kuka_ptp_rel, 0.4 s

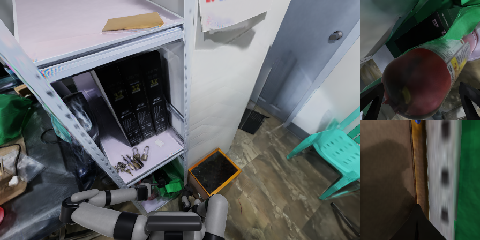R joints -7 -7 -105 -13 -110 70 -53, 392 -77 215, 94 -25 -22, 26 97 3, 0. L joints -85 72 -113 -141 14 53 4, 302 185 523, 58 2 -82, -82 2 -57, 89. Camera -88 -32 1579, 64 2 -76, 1 -100 -2

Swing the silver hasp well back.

R: PTP_REL {A1 0.27, A2 -0.79, A3 1.87, A4 1.42, A5 0.11, A6 -0.45, A7 2.39}
